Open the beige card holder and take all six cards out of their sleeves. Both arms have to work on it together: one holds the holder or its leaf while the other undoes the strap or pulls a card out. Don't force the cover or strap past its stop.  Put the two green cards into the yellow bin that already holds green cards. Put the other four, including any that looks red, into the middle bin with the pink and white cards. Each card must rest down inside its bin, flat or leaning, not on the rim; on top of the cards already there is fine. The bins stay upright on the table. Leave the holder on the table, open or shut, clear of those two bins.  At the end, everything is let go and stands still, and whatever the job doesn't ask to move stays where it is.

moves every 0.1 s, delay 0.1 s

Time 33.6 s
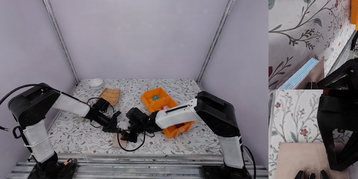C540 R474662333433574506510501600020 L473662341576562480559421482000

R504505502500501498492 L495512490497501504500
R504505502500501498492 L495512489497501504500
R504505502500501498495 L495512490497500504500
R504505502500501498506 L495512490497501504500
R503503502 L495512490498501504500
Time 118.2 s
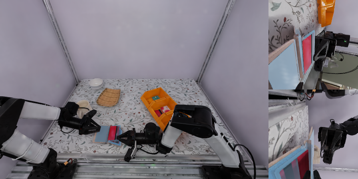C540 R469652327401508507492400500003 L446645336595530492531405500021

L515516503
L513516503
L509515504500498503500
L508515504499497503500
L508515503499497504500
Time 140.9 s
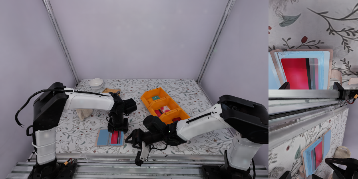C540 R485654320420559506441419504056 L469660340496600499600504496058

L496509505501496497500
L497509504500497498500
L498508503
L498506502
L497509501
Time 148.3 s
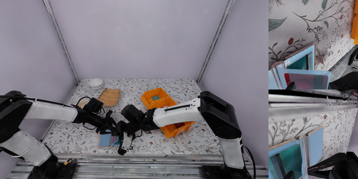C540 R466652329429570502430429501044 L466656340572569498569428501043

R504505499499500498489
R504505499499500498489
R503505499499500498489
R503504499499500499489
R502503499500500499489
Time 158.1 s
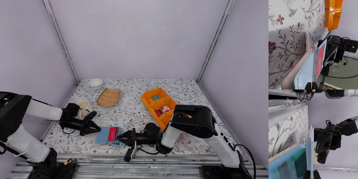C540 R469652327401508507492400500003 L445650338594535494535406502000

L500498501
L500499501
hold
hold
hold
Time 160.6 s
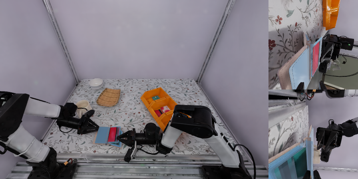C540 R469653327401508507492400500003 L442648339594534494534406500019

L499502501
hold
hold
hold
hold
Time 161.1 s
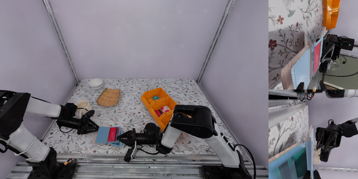C540 R469653327401508507492400500003 L442648339594534494534406501019

hold
L510502497
L520503495500501499500
L519503495
L521502496
L519501501
L520502499502499498500
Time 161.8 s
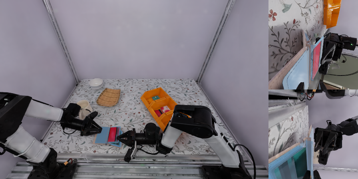C540 R469653327401508507492400500003 L448650337594533492534406502019

L519501499
L514499503502498499500
L512500503502498499500
L511502501
L510503499
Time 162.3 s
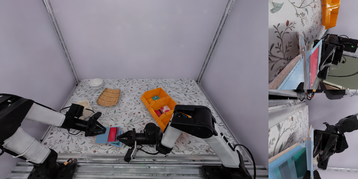C540 R469653327401508507492400500003 L453650336594532492532405500019

L510504499
L510505499
L508504499
L505504499
L502502499
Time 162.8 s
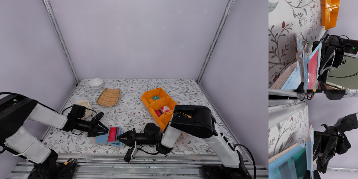C540 R469653327401508507492400500003 L456651337595532492532405500019

L501503498
L501503497
L501503497
L501503497
L501502498
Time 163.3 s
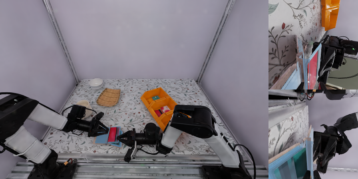C540 R469653327401508507492400500003 L456651336595532493532405500019

hold
hold
hold
hold
hold
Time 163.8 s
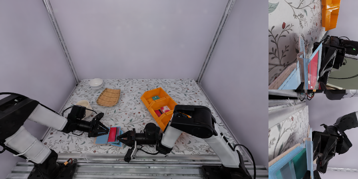C540 R469653327401508507492400500003 L456651336595532494532405500019

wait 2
L504503499
L507505499
L510506499
L511505501
R500498500 L511503503
R500497500 L511502504
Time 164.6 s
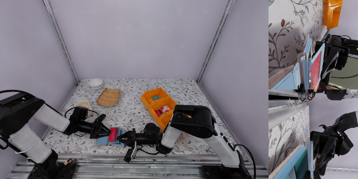C540 R469653327401509507491400501003 L460654335594532492532405501019

R500497500 L507501504
R500496500 L504501504
R500496500 L501500504
R500496500 L501500504
R500496500 L500500503501499501494
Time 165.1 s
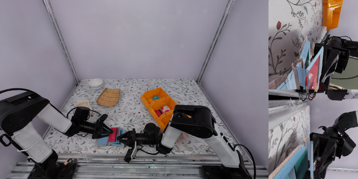C540 R469654327401510507491400501003 L461654335594532492532405501019

R500496500 L500500503501499501494
R500496500 L500500502501499500490
R500498500 L500500502500499500492
L500499501500500500493
L500501500499500500495
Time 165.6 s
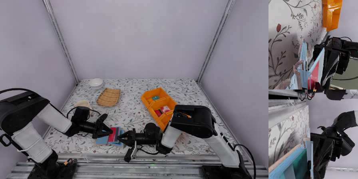C540 R469653327401508507492400501003 L462654336595532493532405500008

L500501500499499501495
L500501500499499501495
L497501500499499501504
L495501500
L489501501
L485500500
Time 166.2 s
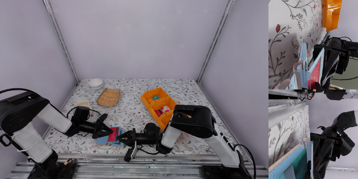C540 R469653327401508507492400500003 L462653336595532493532405499008

L479499500
L473500501
R503505501 L469501501499499502500
R506510501498501496500 L466503502498497504500
R509514502498501495500 L463505503498495505500
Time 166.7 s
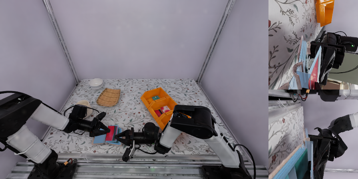C540 R466648326400503506497400498003 L457648335596526487526403496006

R512517502497501494500 L460505504498493506500
R510514502498501495500 L470504502499495506504
R504508502499501497500 L482492495502502502500
R503507501 L486484494503504499504
R502506500 L488476497504503498500
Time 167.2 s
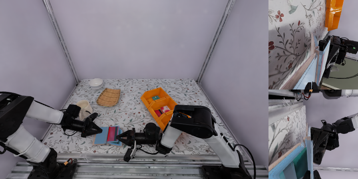C540 R469651327400506507494400499003 L446651337594534493535406505000

R502506500 L491469499504502497500
R501505500 L496473497504503497500
R500504500 L499479497504502496500
R500504501 L499487498503502496500
R500503500 L500490500503501496500
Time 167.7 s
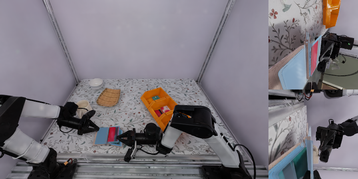C540 R469652327400507507493400500003 L444646336593535492535407503000

R500503500 L500489501504501496500
L500489503504500496500
L500490503504500496500
L501490504503500496500
L501492502502500496500
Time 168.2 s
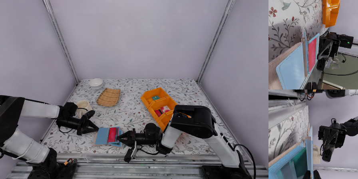C540 R469653327401508507492400500003 L443645336594534493535406501000

L501494501
L501497500
hold
hold
hold
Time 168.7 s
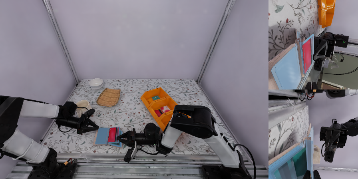C540 R469653327401508507492400500003 L444643337595532493532405500000

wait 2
L507508499499500501522
L513514498499500501522
L512514498500500501517
L513516499
L512514504
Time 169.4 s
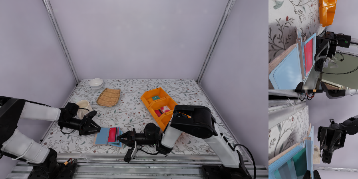C540 R469653327401508507492400500003 L447646336595531492531405501021

L513515503
L512516502
L508514504499498503500
L507514505499497503500
L507514504499497504500
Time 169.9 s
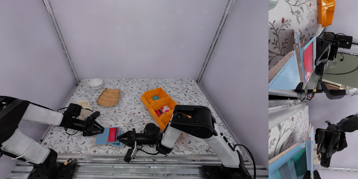C540 R469653327401508507492400500003 L451648336595529492529404499021

L508515502499498504500
L508516501499498504500
L506515502500497504500
L504514502500497504500
L502511503500497504500
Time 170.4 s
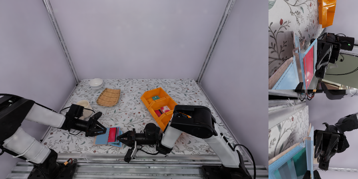C540 R469653327401508507492400500003 L454649336595529491529404500021

L500510503500497504500
L500511502499497504500
L500511501499498504500
L499512501499498504500
L499511500499498504500
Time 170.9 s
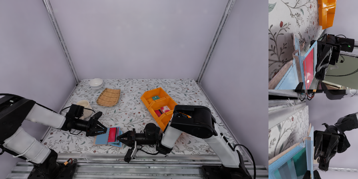C540 R469653327401508507492400500003 L454650336595530493530405500021

L499508500500499503500
L500504500
L500502500
hold
hold
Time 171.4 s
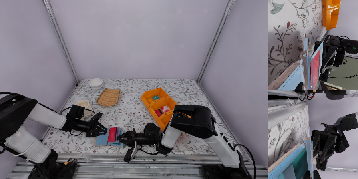C540 R469653327401508507492400500003 L454652337594532494532405500021

hold
hold
hold
L504501499
L508502499
L510503499
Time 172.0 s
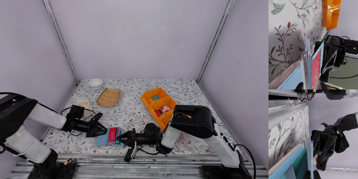C540 R469653327401508507492400500003 L454652336594532493532405500021

L511503500
R500498500 L510503502
R500498500 L510503503
R500498500 L507501504
R500497500 L503500504
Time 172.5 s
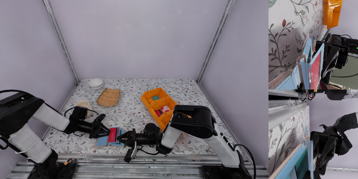C540 R469653327401509507491400501003 L458654335594532491532405499021

R499497500 L501500504500497500500
R500497500 L500500503
R500497500 L500500503500498500494
R500497500 L500500502500498500494
R500498500 L500500502500499500489
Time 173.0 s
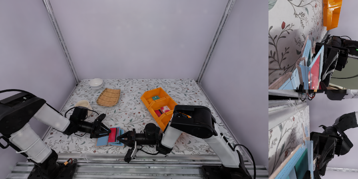C540 R469653327401509507491400500003 L459653336594532493532405500016

L500500501500499500491
L500500501500500500492
L500500500500500500495
hold
hold
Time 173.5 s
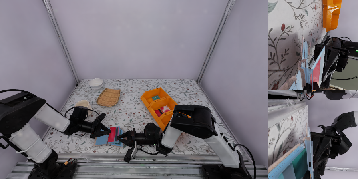C540 R469653327401508507492400500003 L459653336595532494532405500003

hold
hold
L497501500499500501504
L495501500
L490500500
L487499499
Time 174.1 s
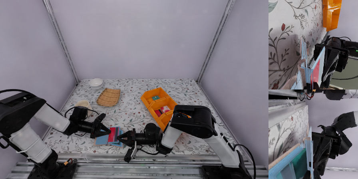C540 R469653327401508507492400500003 L459653336595532493532405500003

L482497500
L478496500
L475495501
R501503501 L473494501
R501504501 L473493501
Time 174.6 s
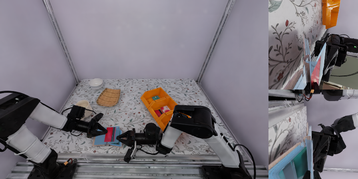C540 R469651326400506507494400499003 L453652336595531492531405500002

R501505500 L473491501
R501505500 L475488501
R501505500 L476485500
R501503499 L484478498
R500503498 L491471496502502499500
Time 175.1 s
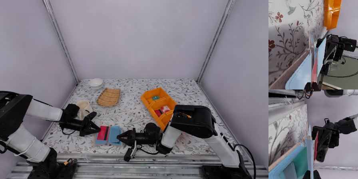C540 R469652327401507508493400500003 L444650338594534494534406503001

R500503498 L497475496503502498500
R500502498 L499480497503502497500
R500502498 L499487499503501497500
R500502499 L500489502502500497500
L500489504503500497500
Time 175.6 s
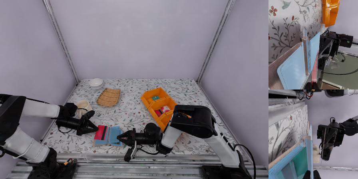C540 R469652327401508508492400500003 L443646336594534492535406503001

L500489505503500497500
L500490504503500497500
L500491503503500497500
L501493500502500498500
L501494500
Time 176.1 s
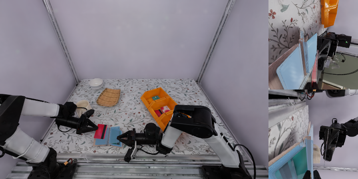C540 R469653327401508507492400500003 L442644337594534493534406501001

L501496500
hold
hold
hold
hold
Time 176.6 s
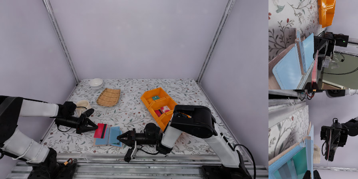C540 R469653327401508507492400500003 L443643337594532493533405499001

hold
R499502500499500493500 L502493506
R498504500499500487500 L503485512
R498507500498500481500 L512478521500498503500
R499510500498500477500 L520476526501497507500
R499514501498500481500 L519484518500497507500
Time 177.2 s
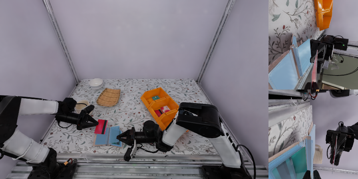C540 R469651327402519507481402501003 L445637341594533493533405499001

R499518503498501480500 L524491523502494512504
R499520503498501479500 L527499529503491515500
R499518502499501481500 L527502528504491516500
R498513502499501481500 L531499534507490516500
R498512501499501480500 L531499539508487517500
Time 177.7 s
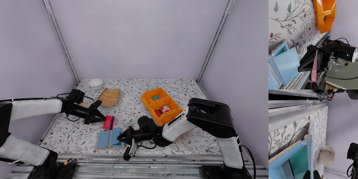C540 R469655327408539505461408503003 L456634346590544494544410497001

R498511501499501482500 L528501536507487516500
R500511500499501485500 L531504536507487517500
R502512500499501489500 L531507537507486518500
R502512500499502492500 L528506534507487516500
R498510500500502494514 L531506534507488513500
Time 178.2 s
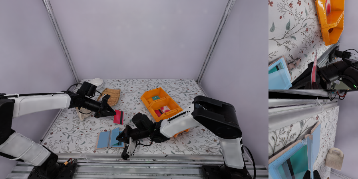C540 R469657327414551505449414503003 L470633354581559502559419494001

R493508501500501496513 L531507533506488511500
R490506501500501498510 L530507531506490509500
R489509501 L535506530506491508500
R489515501499501496500 L537504529506491506500
R490519500499501496500 L535503528506491505500
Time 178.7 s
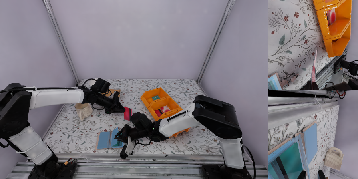C540 R466654328414550506450413502015 L482634360575566507566425494001

R488519500498501495509 L537505526506492505500
R489519499498501494509 L538506526506491505500
R489518500498501494507 L536504525506492504500
R487513500498501494532 L538505524506492505500
R486511500497502494532 L538506523505492505500
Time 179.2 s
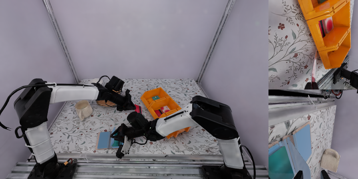C540 R462652329413549506451413501034 L497636365572569510569428494001

R488512499497502493521 L534506523505492505500
R485512499497502496526 L536508521504492505500
R483514499497502499526 L536510521504492506500
R484516500497502500517 L534508521504492506500
R481516501497502504500 L534509520504492506500
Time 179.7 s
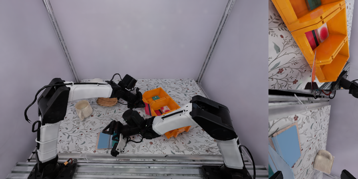C540 R456649329412547507453412500079 L512637371570571513572431493001

R479513501497502507500 L530510517504492506500
R476509502497502509500 L528509517504492506500
R479508501497502508500 L521509515504493506500
R478507500497501508500 L515509513503493505500
R479508500498501508500 L510509511503493505500
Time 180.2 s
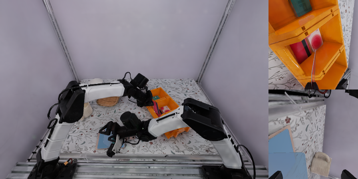C540 R451649329408539507461408500079 L523638374567573515574434493001

R478510500498501507500 L509508511503493504500
R481513499497501506500 L509507510503494503500
R483513499497501505500 L509507509503495503500
R485512500497501505500 L508506509504495503500
R485512500497501504500 L508506510504495503500
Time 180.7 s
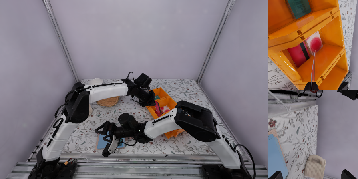C540 R445649330405530507469405499079 L526639375565574516576435494001

R485512500497501504500 L509506509504495503500
R488514499497501503500 L507506508504495503500
R491514498496501501500 L505506507504495502500
R494515498496501500500 L502507507503495502500
R495515499496501499500 L502506507503495502500
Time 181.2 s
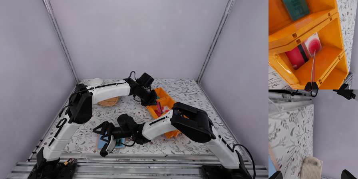C540 R442648330404526507474404499079 L528639376564575516576436494001

R495515499497501499500 L502505507503495502500
R495515499497501499500 L502505507503495502500
R496515499497501498500 L502505506503495501500
R498511499498501498500 L502503505503496501500
R499504500 L501500504503498500500
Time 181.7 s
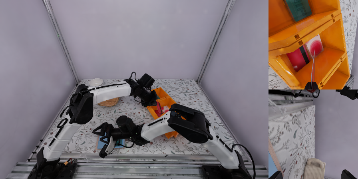C540 R441652329404527506473404501079 L528640376562576519578437496001

L501499504
L501499503
hold
hold
hold
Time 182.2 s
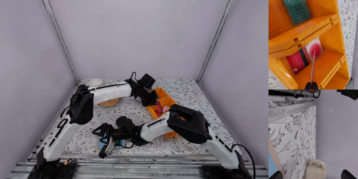C540 R441652329404527507473404501079 L529640377562575522577437495001

L499502500
L499502499
L498503499
L498502499
L498502499
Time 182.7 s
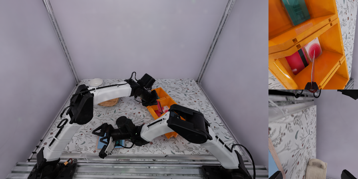C540 R441652329404527507473404502079 L529640377562575522577437495001

hold
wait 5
L504505500
L509512500
R506494500500500499500 L514520502
R512490499500500497500 L518526504
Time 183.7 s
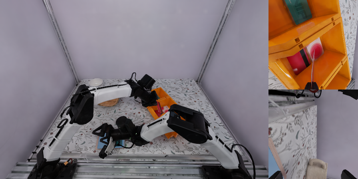C540 R441652329404528507472404502079 L529643377562576521578438496001

R527488498499500493494 L521525505
R541485497499500490494 L522518505
R540485497500499490492 L520507506502499496500
R543489500501500488488 L519502506502499496500
R546499501500500485488 L518502506502499496500
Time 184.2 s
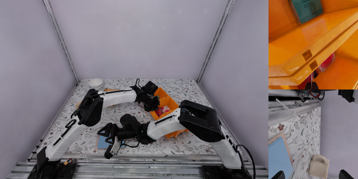C540 R451646328407535507465406502069 L534654378560578519579439496000

R549510499499499482488 L517503506502499496500
R552513497499499482492 L512503503
R552514496499499484495 L508503501
R552517495498498485500 L506502500
R549519489498498488500 L506503499500499500516
